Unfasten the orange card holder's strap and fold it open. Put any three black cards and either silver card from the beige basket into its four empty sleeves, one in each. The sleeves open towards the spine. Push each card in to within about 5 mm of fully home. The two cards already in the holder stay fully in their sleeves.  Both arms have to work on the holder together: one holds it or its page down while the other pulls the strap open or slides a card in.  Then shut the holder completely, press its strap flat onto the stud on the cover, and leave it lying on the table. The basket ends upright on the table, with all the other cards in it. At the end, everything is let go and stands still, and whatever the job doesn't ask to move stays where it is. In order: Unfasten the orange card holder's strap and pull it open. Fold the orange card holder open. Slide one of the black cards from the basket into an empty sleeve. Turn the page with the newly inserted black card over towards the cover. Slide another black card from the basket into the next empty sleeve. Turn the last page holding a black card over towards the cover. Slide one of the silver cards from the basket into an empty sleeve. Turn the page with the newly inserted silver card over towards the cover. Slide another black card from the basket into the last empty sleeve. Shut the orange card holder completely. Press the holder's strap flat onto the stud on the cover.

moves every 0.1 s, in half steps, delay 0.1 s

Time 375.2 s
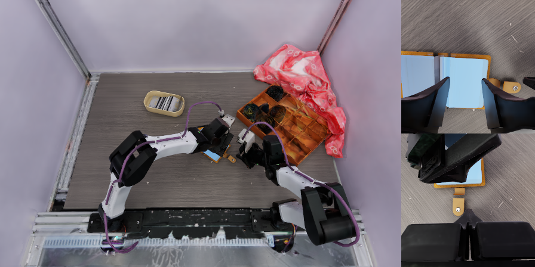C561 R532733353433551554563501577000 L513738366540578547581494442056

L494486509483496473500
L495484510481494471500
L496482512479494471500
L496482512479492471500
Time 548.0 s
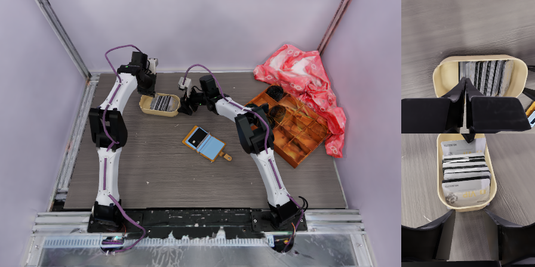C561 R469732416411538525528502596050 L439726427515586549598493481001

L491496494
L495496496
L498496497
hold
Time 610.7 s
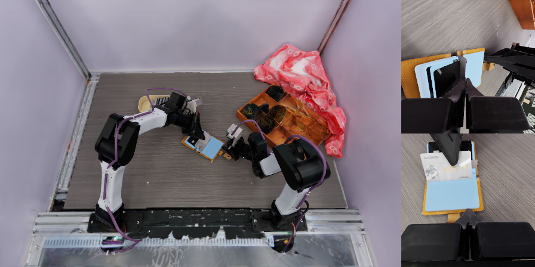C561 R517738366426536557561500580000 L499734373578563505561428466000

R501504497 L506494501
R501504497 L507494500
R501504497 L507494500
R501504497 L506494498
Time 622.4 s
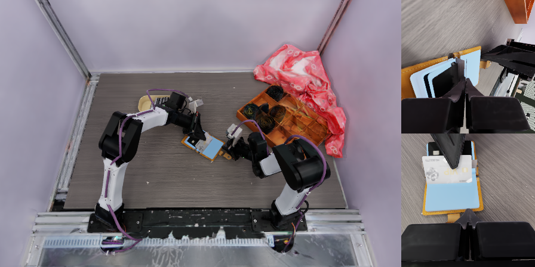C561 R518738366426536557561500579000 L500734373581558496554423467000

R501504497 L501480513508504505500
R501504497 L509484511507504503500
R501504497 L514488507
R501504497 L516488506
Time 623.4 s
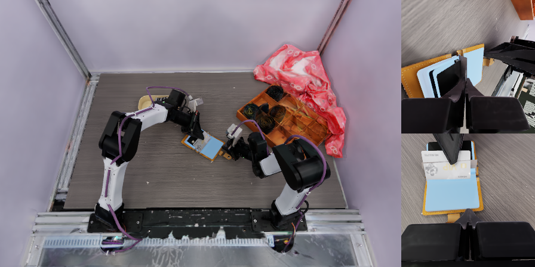C561 R518738366426536557561500579000 L499734373579561495555425464000

R501504497 L510490508
R501504497 L510490508
R501504497 L509490506
R501504497 L509490506504500495500
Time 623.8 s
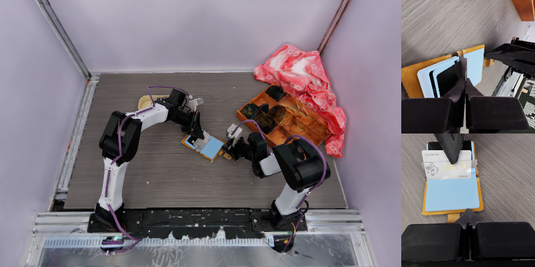C561 R518738366426536557561500579000 L499734374579562496557426465000

R501504497 L508492505504500495500
R501504497 L508492505504500495500
R501504497 L507492503504502495500
R501504497 L504492500
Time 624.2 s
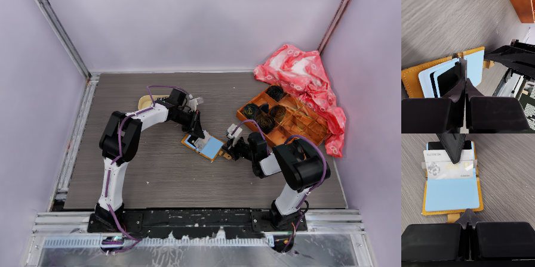C561 R518738366426537557561500579000 L499734375579562497557426464000

R501504497 L503492498
R501504497 L503492498
R501504497 L502494496
R501504497 L502494496
R501504497 L502494496
R501504497 L502496496
R501504497 L502494496
R501504497 L501496497
R501504497 L501496497
R501504497 L502496496
R501504497 L502496496
R501504497 L501496497
R501504497 L501496497
R501504497 L501496497
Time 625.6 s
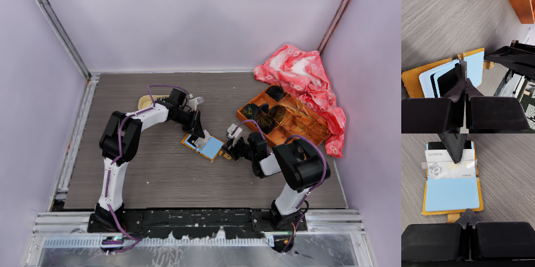C561 R518738366426537557561500579000 L499734375579561498556426463000

R501504497 L500500496
R501504497 L500504496
R501504497 L501508494
R501504497 L500510496
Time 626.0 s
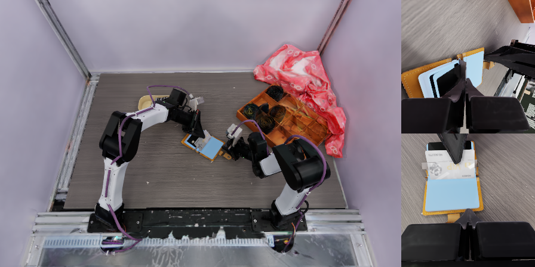C561 R517738366426536557561500579000 L500734375580561497555426462001

R501504497 L500510496
R501504497 L498508497
R501504497 L498508497
R501504497 L498508497
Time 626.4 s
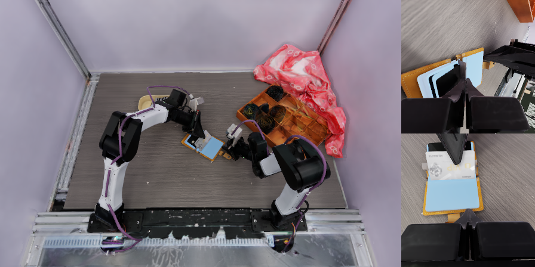C561 R517738366426536557561500579000 L500734375580560497554425462000

R501504497 L498508497
R501504497 L498508497
R501504497 L498508497
R501504497 L498508497
R501504497 L498508497
R501504497 L498508497
R501504497 L498508497
R501504497 L497508499
R501504497 L497506499
R501504497 L501506497
R501504497 L504506495
R501504497 L506506494496500500500
R501504497 L507508493
R501504497 L509508492493498497500
R501504497 L511508491491498494500
R501504497 L511508491490498492500
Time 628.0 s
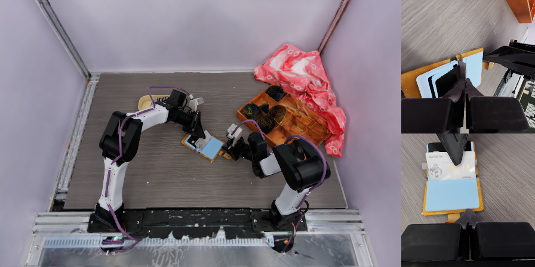C561 R517738366426536557561500579000 L500734374581559497554424464000

R501504497 L511508491489496490500
R501504497 L508510490488496489500
R501504497 L508508490487496487500
R501504497 L507508493487494487500
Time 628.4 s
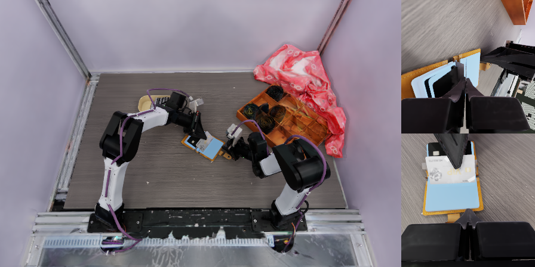C561 R517738366426536557561500579000 L502734373584554497550420467000

R501504497 L506508494487494487500
R501504497 L502506496489494486500
R501504497 L502502499489496486500
R501504497 L500500500490496488500
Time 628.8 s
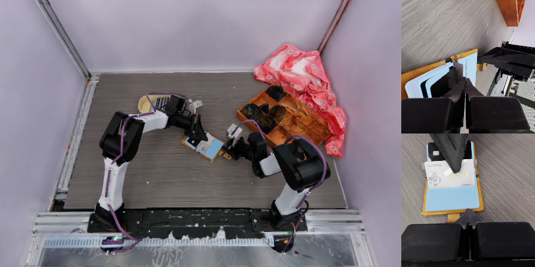C561 R518738366426536557561500579000 L503735372587549496546416472000

R501504497 L499496503490498488500
R501504497 L498496504492498491500
R501504497 L498496504494500494500
R501504497 L496494505
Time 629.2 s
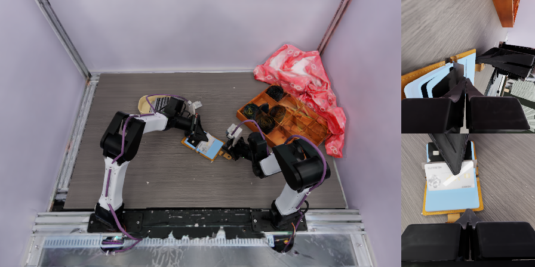C561 R518738366426537557561500579000 L503735372589546496543413475000

R501504497 L496494505
R501504497 L498494504
R501504497 L498494504
R501504497 L499494503
R501504497 L499494503
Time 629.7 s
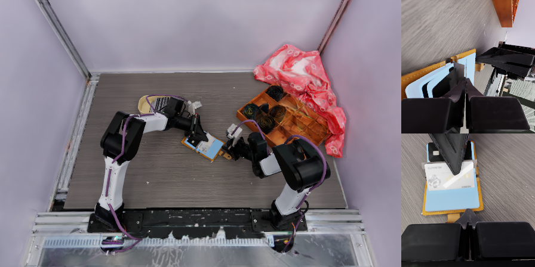C561 R518738366426537557561500579000 L503735372589545495543413476000

R501504497 L500494500
R501504497 L500494500
R501504497 L500494500
R501504497 L500494500
L501494502
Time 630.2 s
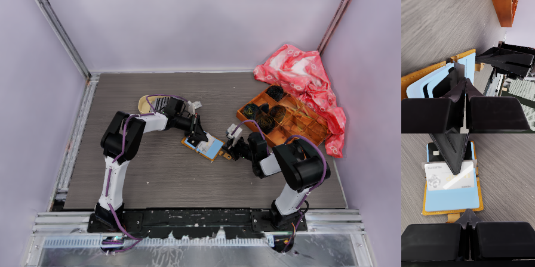C561 R518738366426537557561500579000 L503735372589545494542413477000

L501494502
L501494502
L501496502
L501496502
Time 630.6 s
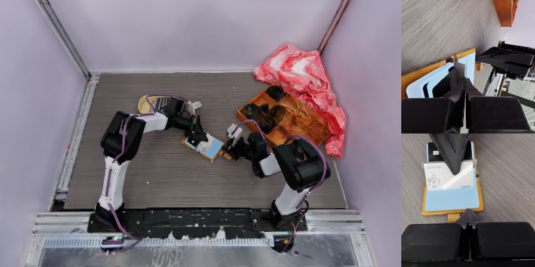C561 R518738366426537557561500579000 L503735371589545494543412477000

L502492503
L503490505
L503488505
L503486505
L503486505
L504486507
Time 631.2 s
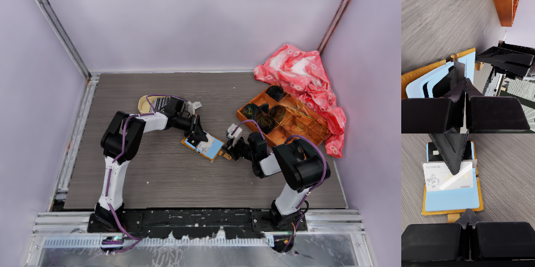C561 R518738366426537557561500579000 L503735371589545494543412478000

L504486507505500497500
L504486507505500497500
L504486507505500497500
L504486507505500497500
L504486507505500497500
L504488507505500497500
L504488507505500497500
L503488505
L502490506
L502490503
L502490503
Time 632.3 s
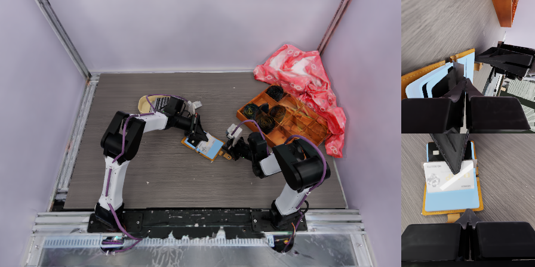C561 R518738366426537557561500579000 L503735372589545494543412478001

L501492502
L501492502
L500494500
R501504497 L500494500
L500494500
L500494500
L500494500
L500494500
L500496500
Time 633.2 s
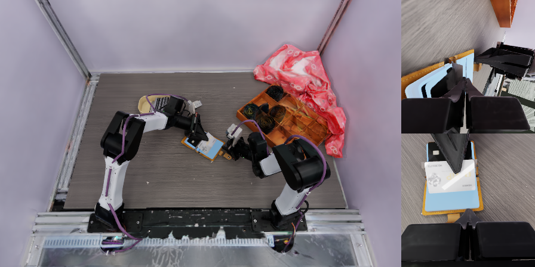C561 R518738366426537557561500579000 L503734372589545495542412477001

hold
hold
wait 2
L498498501497508507500
L495496503496518512500
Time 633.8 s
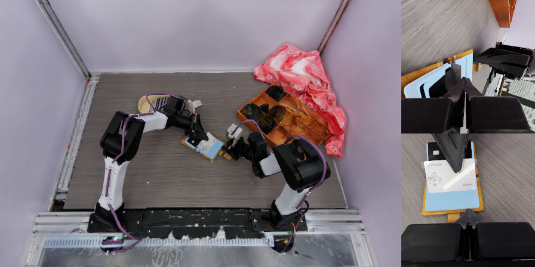C561 R518738366426537557561500579000 L504733372589545495542412476001

L488496508498518516500
L475518497496514519500
L468556476485508521500
L461572473482504524500
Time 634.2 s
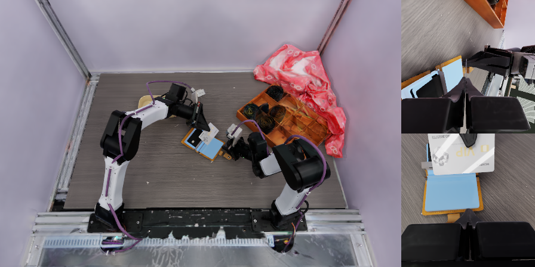C561 R518738366426537557561500579000 L504724377588547492542415467001

L467564486488500522500
L468558495493500522500
L472558501494498520500
R501504497 L475556502496498519500
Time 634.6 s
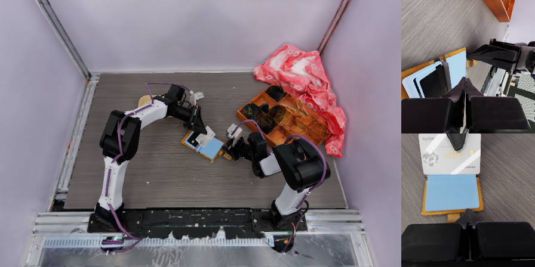C561 R518738366426537557561500579000 L501725376586550490545417467001

L483560496495498518500
L489564490494498516500
L490560492493498514500
L491560489492500513500
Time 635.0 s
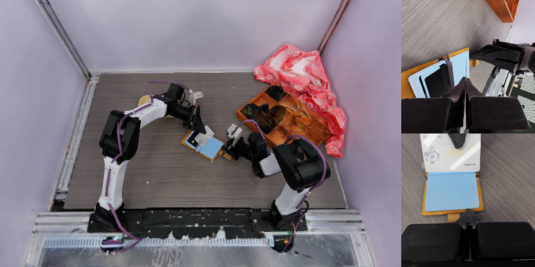C561 R518738366426537557561500579000 L501726376585552492547418467001

L489558490492498513500
L489558490492498513500
L489558490492498513500
L489558490492498513500
L489554490490500511500
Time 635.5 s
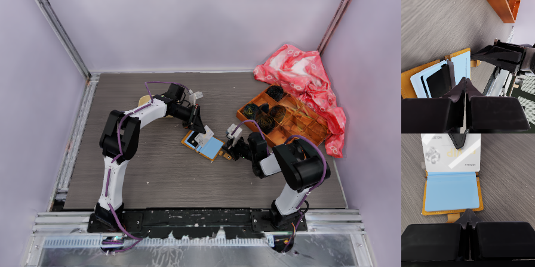C561 R518738366426537557561500579000 L500727376584554492549419467001

L491546489491500508500
L493526493494500506500
L497506495
L499492498
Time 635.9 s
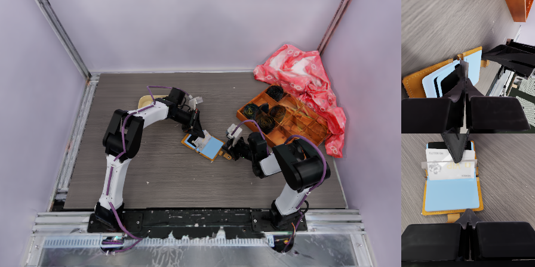C561 R518738366426537557561500579000 L499734375582557490552420470000

L499494498
L499494498
L499494498
L500494500
L500494500
L500494500
L498494501
L498494501
L499494503
L500494500
L500498500
L499502498
L499504498
L499508498
L499508498
L499508498
L499508498
L499508498
L499508498
L499508498
L499508498
L499508498
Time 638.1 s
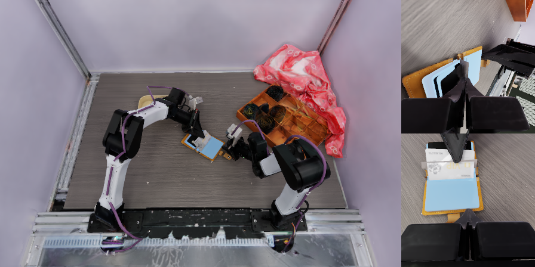C561 R518738366426537557561500579000 L499734375582557490552420470000

L499508498
L499508498
L499508498
L499506498
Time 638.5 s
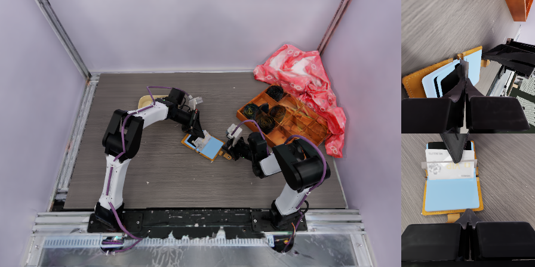C561 R518738366426537557561500579000 L499734375582556490551420470000

L499506498
L499506498
L499506498
L499506498
L499506498
L499506498
L499506498
L499506498
L499506498
L501506497
L502506496
L504504495
L506504494
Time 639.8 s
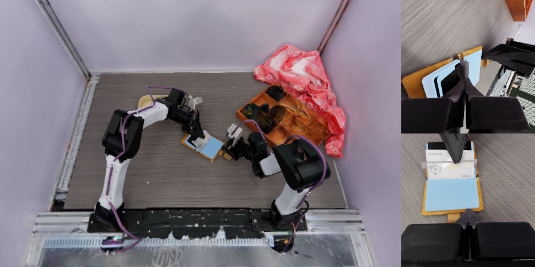C561 R518738366426537557561500579000 L499734375582556490551419470000

L507504493
L509504492
L507504493
L507504493
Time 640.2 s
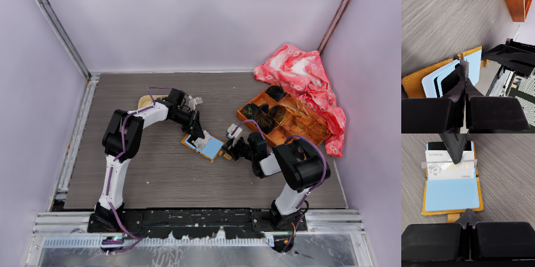C561 R518738366426537557561500579000 L499734375583555491551419471000

L507504493
L507504493
L507504493
L507504493
L507502493
L508502495
L508502495
L507502496
L504502495
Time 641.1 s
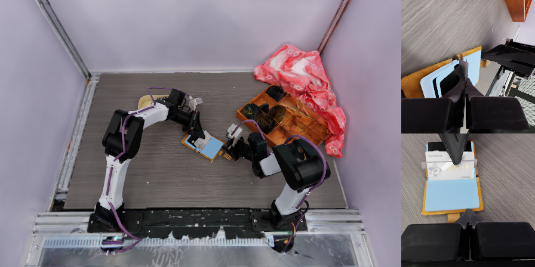C561 R518738366426537557561500579000 L500734374583556490551419471000

L502502496
L503502498
L502502499
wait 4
L503500501
L504500500
L506500498
L506500498
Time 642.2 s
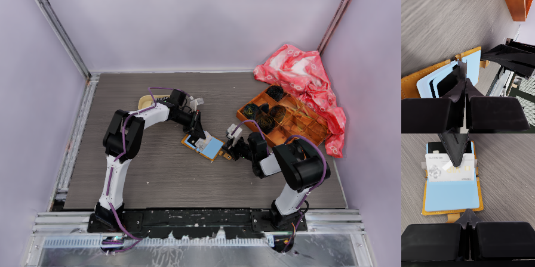C561 R518738366426537557561500579000 L501735374582556490551419470000

L506500498
L506500498
L503500498
L503502498
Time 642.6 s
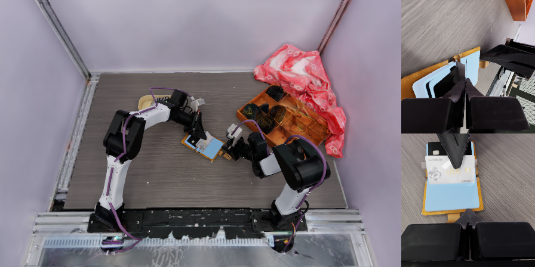C561 R518738366426537557561500579000 L502735373582556490551420470000

hold
hold
hold
hold
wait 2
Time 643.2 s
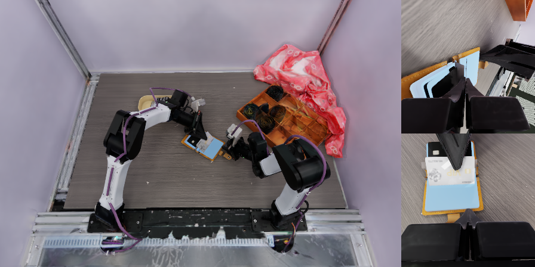C561 R518738366426537557561500579000 L502735373582556490551420470000

hold
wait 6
L500500500501496494500
L501500497502492492500
L502500496501492490500
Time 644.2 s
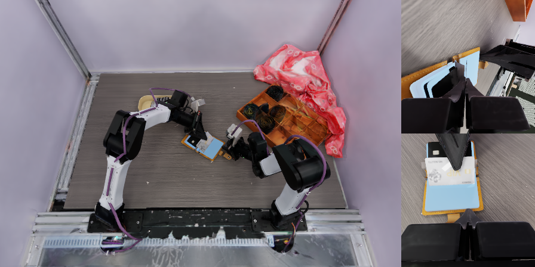C561 R518738366426537557561500579000 L502735373583555492551419471000

L506500501500496488500
R501504497 L507500503497498488500
L507502500494500487500
L507502500492502484500
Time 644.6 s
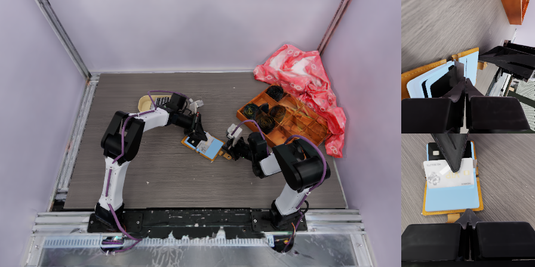C561 R518738366426537557561500579000 L502735372585553494549417473000

L506502501492502484500
L504504502495502484500
L504504502496502486500
L502502503497504488500
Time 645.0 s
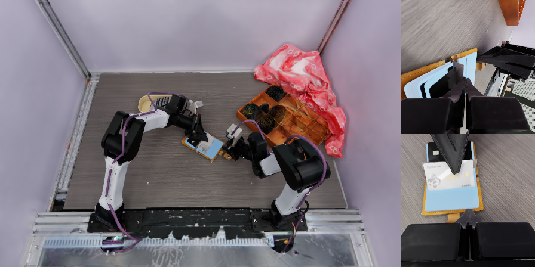C561 R518738366426537557561500579000 L503735371586550493547415475000

L500502504496504491500
L500502504497504492500
L499502506498504494500
L497500507
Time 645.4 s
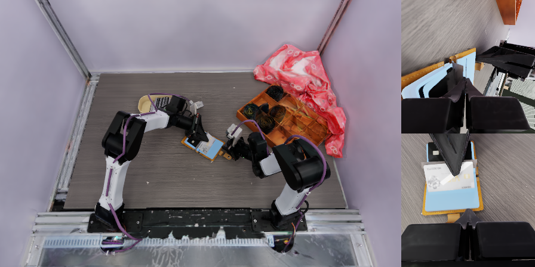C561 R518738366426537557561500579000 L504735371588547491544414476000

L497500507
L497500507
L497500507
L497498507
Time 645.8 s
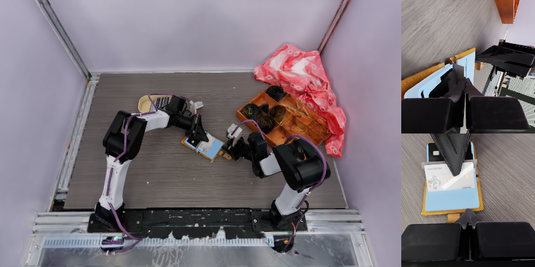C561 R518738366426537557561500579000 L504735371588546490543413477000

L498500504
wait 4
R501494497
R501486497
R502476496
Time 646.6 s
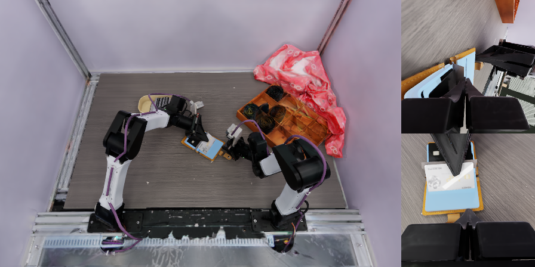C561 R518738366426537557561500579000 L504735371588546490543413476000

R505468492
R502468496
R498468501
R495470508508498505500
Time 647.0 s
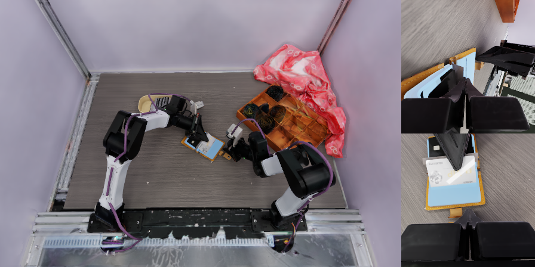C561 R519738363428542555562503579000 L504735371588546490542413475000

R495468510509498506500
R493466512512498507500
R493466512512498507500
R495470510510498505500
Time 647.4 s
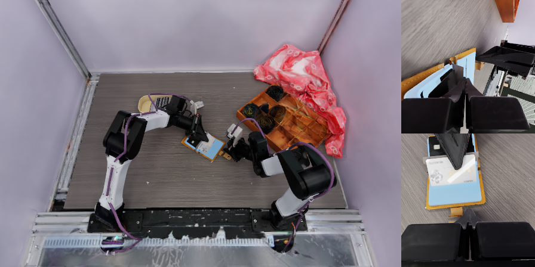C561 R519738363428543555562503579000 L504735371588546490542413475000

R493470512510498505500
R494470513512498507500
R493472514512498507500
R490472514512498507500
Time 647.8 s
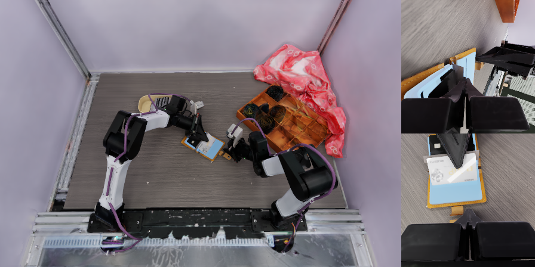C561 R519738362428544554562503579000 L504735371588546490543413475000

R490472514512498507500
R492474513512498507500
R493478512510500505500
R495486508507500503500
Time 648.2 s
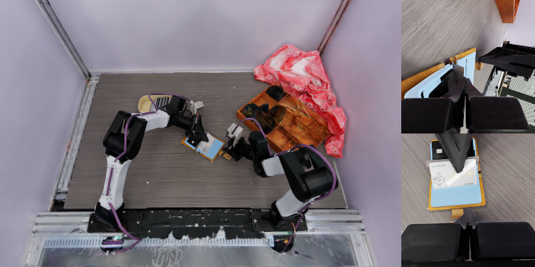C561 R518735364427540555561501579000 L504735371588546490543413476000

R498494504
hold
hold
hold
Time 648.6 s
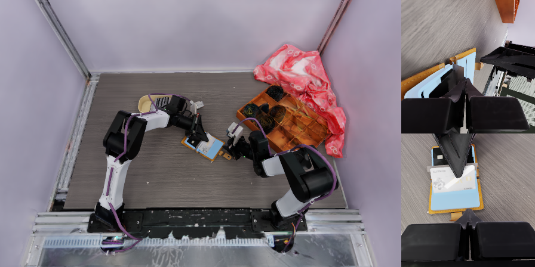C561 R518734364426538556561500579000 L504735371588546490543413476000

R503504501
R503504501
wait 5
L501494502
L502492503
L502488503
L502486503
L502486503
L502486503
L502486503
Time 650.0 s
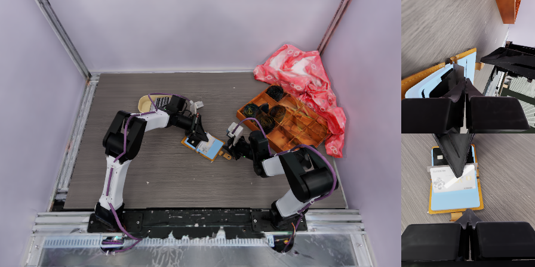C561 R518734364426538556561500579000 L503735371588547491544413476000

L502486503
L504486502
L504488502
L506488501
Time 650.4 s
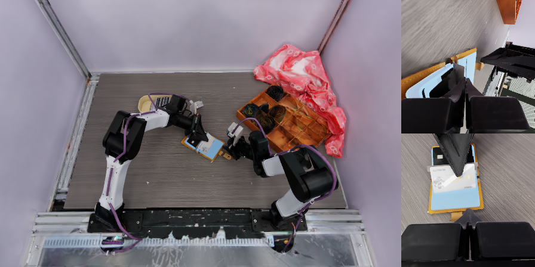C561 R518734364427538556561501579000 L503735372587548491545414477000

L504488502
L504488502503502493500
L504490502503502493500
L504492502501502494500
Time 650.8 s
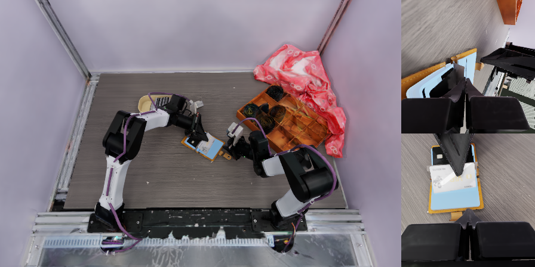C561 R518734364427538556561501579000 L503735372587548491545414477000

L504492500
L504492500
L504492500
L504492500
L503492501
L503494498
L502494496
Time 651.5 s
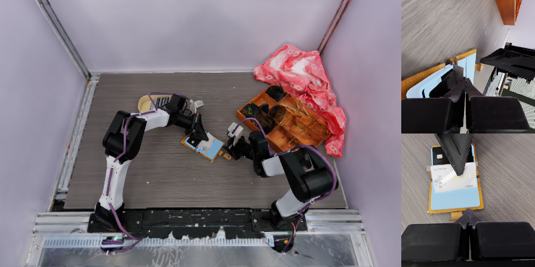C561 R518734364427538556561501579000 L504735372587548492545414476001

L502494496
L501494497
L501496494
L501496494
